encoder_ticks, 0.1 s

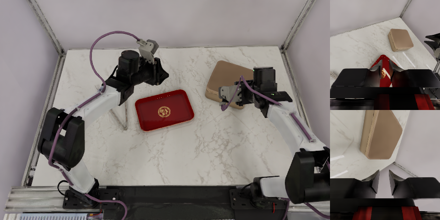R joints 4 76 55 -26 -2 -93, 379 -300 169, 68 10 -72, 72 10 69, 30. L joints -25 99 70 7 18 -11, 431 36 202, 66 -66 -35, -59 -75 30, 22. Camera -169 7 955, 50 3 -86, 0 -100 -3
2092,2918,2677,1757,2022,995,30,1761,3169,2842,2125,2254,1923,22

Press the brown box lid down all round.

2072,2842,2630,1712,1922,888,30,1761,3169,2842,2125,2254,1923,22
